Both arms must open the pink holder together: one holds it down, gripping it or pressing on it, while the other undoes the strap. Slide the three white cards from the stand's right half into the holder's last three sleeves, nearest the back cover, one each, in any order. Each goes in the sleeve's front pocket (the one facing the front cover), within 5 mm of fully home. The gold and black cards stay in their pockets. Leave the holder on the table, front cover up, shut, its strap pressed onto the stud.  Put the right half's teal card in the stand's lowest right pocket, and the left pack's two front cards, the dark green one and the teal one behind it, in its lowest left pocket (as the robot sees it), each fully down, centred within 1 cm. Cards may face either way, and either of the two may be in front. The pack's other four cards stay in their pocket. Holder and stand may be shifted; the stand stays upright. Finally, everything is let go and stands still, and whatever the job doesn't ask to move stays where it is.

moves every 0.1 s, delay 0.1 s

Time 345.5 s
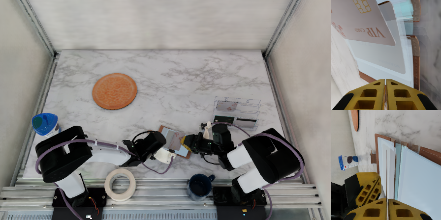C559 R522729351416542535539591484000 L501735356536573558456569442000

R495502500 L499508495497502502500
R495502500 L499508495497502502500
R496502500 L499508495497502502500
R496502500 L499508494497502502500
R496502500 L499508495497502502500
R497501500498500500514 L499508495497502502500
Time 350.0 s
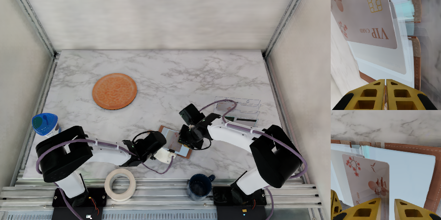C559 R523732350470595511587532462013 L502735356536572559457569442000

L498508494497502503500
L498508494497502503500
L498508494497502503500
L498508494497502503500
L498508494497502502500
L498508494497502502500
R498501501 L498508494497502503500
R496501502 L498508494497502503500
R493501503500500500505 L498508494497502503500
R491502505500501500505 L498508494497502502500
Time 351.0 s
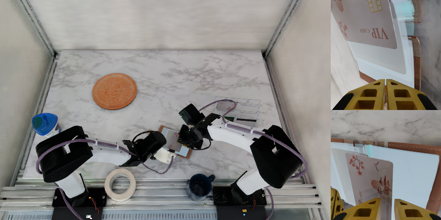C559 R522732350469594512587533463014 L502735356536572559457569442000

R490502507 L498508494497502503500
R489503508 L498508494497502503500
R490504508 L498508494497502503500
R490505508 L498508494497502503500
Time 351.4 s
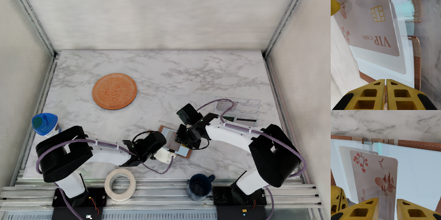C559 R520731351468594512587534464017 L502735356536572559457569442000

R490505508 L498508494497502502500
R489505509 L498508494497502503500
R492505508 L498508494497502503500
R495504507 L498508494497502502500
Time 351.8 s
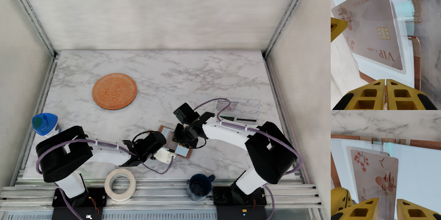C559 R517732352468594512587534465017 L502735356536572559457569442000

R498504506 L498508494497502502500
R498505505 L498508494497502503500
R498505505 L498508494497502503500
R498505505 L498508494497502502500
R499504505 L498508494497502503500
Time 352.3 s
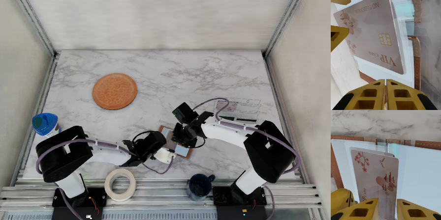C559 R516732352468594512587534464017 L502735356536572559457569442000

R500504503 L498508494497502503500
R501504502 L498508494497502503500
R502503501 L498508494497502503500
R502503501 L498508494497502503500
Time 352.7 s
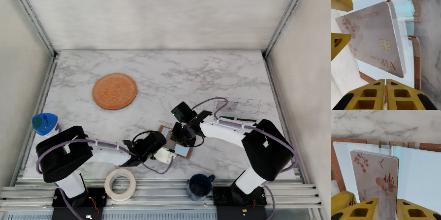C559 R516732353468594512586534463017 L502735356536572559457569442000

R501503502 L498508494497502503500
R499503502 L498508494497502503500
R498502502 L498508494497502503500
R497502502 L498508494497502502500
R498502502 L498508494497502502500
R499502501 L498508494497502503500
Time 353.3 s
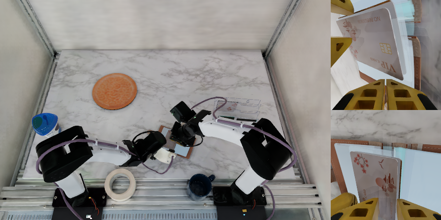C559 R515732354469594512587533462017 L502735356536572559457569442000

R499502501 L498508494497502503500
R499502501 L498508494497502503500
R499502501 L498508494497502503500
R499502501 L498508494497502502500
R499502501 L498508494497502502500
R499502501 L498508494497502503500
R497502502 L498508494497502503500
R496501502 L498508494497502502500
R495501503 L498508494497502503500
R494501503 L498508494497502503500
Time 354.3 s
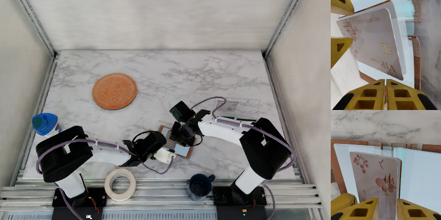C559 R515732354470595511587532462017 L502735356536572559457569442000

R494501503 L498508494497502502500
R494501503 L498508494497502502500
R494501503 L498508494497502503500
R494501503 L498508494497502503500
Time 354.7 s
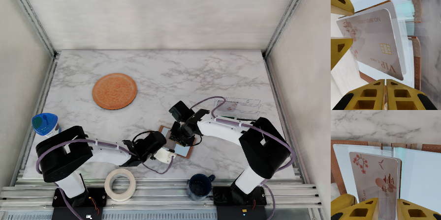C559 R515732354471595511587531462017 L502735356536572559457569442000

R494500503 L498508494497502503500
R494500503 L498508494497502503500
R494501503 L498508494497502502500
R494500503 L498508494497502503500
R497501502501498501500 L498504497497502503500
R500501500501497501500 L498499499497502502500
R500501500501497501500 L496492499497502503500
R500501500501497501500 L495485499497502502500
R500501500501497501500 L496485497497502502500
R500501500501497501500 L491487498
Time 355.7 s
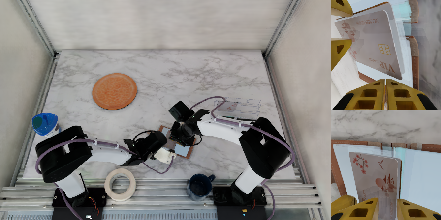C559 R515732354471595511587531462017 L501735355535575556454566440000

R500501500501497501500 L488489502
R500501500501497501500 L486490503
R500501500501497501500 L485492504
R500501500501497501500 L487497503
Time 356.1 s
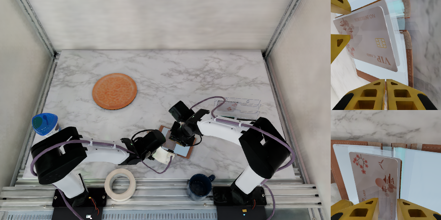C559 R515732354471595511587531462017 L500734354535576554454564439000

R500501500501497501500 L491498503
R500501500501497501500 L494499504503501499500
R500501500501497501500 L493502504503500499500
R500501500501497501500 L493504504
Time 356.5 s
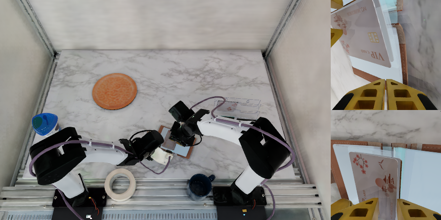C559 R515732354471595511587531462017 L499735354536576554454565439000

R500501500501497501500 L493503503
R500501500501497501500 L492503503
R500501500501497501500 L492503503
R500501500501497501500 L492503503
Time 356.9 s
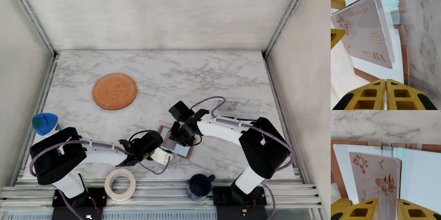C559 R515732354471595511587531462017 L499735354537575555455566440000

R500501500501497501500 L492503503
R500501500501497501500 L492503502
R500501500501497501500 L492503501
R500501500501497501500 L493503500
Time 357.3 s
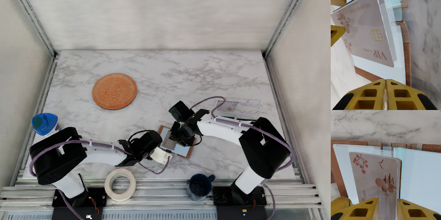C559 R515732354471595511587531462017 L499735355538574556456567441000

R500501500501497501500 L494503499
R500501500501497501500 L494503499
R500501500501497501500 L494503498
R500501500501497501500 L495503498
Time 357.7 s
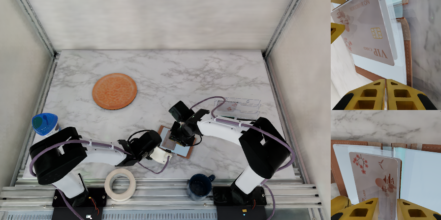C559 R515732354471595511587531462017 L498735355538574556456568441000

R500501500501497501500 L495503498
R500501500501497501500 L496503498
R500501500501497501500 L496502498
R500501500501497501500 L497502498
R500501500501497501500 L497502498
R500501500501497501500 L498503498
R500501500501497501500 L498502499
R500501500501497501500 L498502499
R500501500501497501500 L499502499
R500501500501497501500 L499502499
R500501500501497501500 L499502499
R500501500501497501500 L499502499
R500501500501497501500 L499505499499500502500
R500501500501497501500 L499508498498500503500
R500501500501497501500 L499509498498501503500
R500501500501497501500 L499509498498501503500
R500501500501497501500 L499509498498500503500
R500501500501497501500 L499509499498500503500
R500501500501497501500 L498509499498500503500
R500501500501497501500 L498509499498500503500
R500501500501497501500 L499509499498500503500
R500501500501497501500 L499509499498500503500
R500501500501497501500 L498509499498500503500
R500501500501497501500 L499510499498500504500
R500501500501497501500 L498511499498500504500
R500501500501497501500 L498511499498500504500
R500501500501497501500 L499511498498500504500
R500501500501497501500 L499511498498500504500
R500501500501497501500 L499511498498500504500
R500501500501497501500 L499511498498501504500
R500501500501497501500 L499511498498501504500
R500501500501497501500 L499511498498501504500
R500501500501497501500 L499511498498500504500
R500501500501497501500 L499513498498500504500
R500501500501497501500 L499514498497500504500
R500501500501497501500 L499514498497501505500
R500501500501497501500 L499514498497501505500
R500501500501497501500 L498514498497500505500
R500501500501497501500 L498514498497500504500
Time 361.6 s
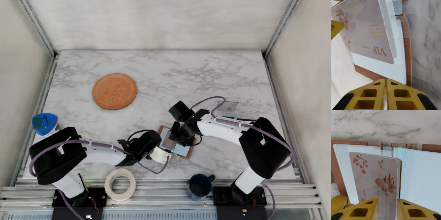C559 R515732354471595511587531462017 L498735355537574556455567441000

R500501500501497501500 L498514498497500504500
R500501500501497501500 L498514498498501504500
R500501500501497501500 L498514498498501504500
R500501500501497501500 L498514498497500504500
R501493500500497500500 L498514498497500504500
R502486500500497498500 L498514498498500504500
R502484501497497492519 L498514498498501504500
R503486501495497485519 L498514498497501504500
R506494498491497479527 L498514498497500504500
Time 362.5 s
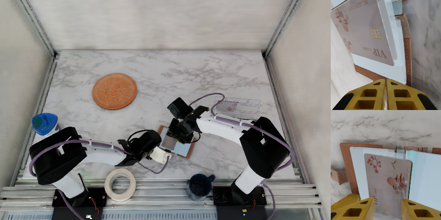C559 R512728357471595513587532462031 L498735355537574556455567441000

R512502492488498474517 L498514498498500504500
R517504490487499471525 L498513498498500504500
R520502489486500470517 L498514498497500504500
R521501489486500470526 L498514497497501504500
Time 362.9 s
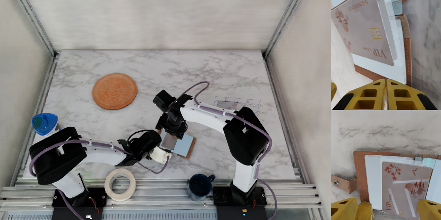C559 R508728361488599506592513463065 L498735355537574556455567441000

R523500488486501469518 L498514498497501504500
R525502485488501475510 L498514498498500504500
R527503483490501481500 L498514498497500504500
R527503482492501486500 L498514498497500504500
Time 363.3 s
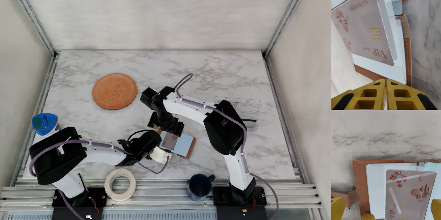C559 R507730362508600499593492463087 L498735355537574556455567441000

R522503486494500489500 L498514498497501504500
R519505487494500491500 L498514498498501504500
R518504487494500491500 L498514498498500504500
R517502487494500492500 L498514498497500504500
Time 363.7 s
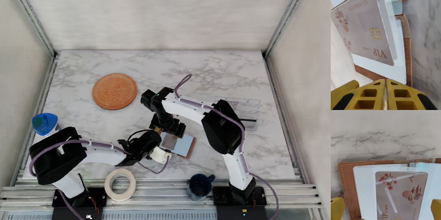C559 R509731361512599497592488463087 L498735355537574556455567441000

R517501487495500492500 L498514498497500504500
R517500488495500493500 L498514498497501504500
R517499488495500493500 L498514498498501504500
R517500487495500493500 L498514498498500504500
R516500488495500493500 L498514498497500504500
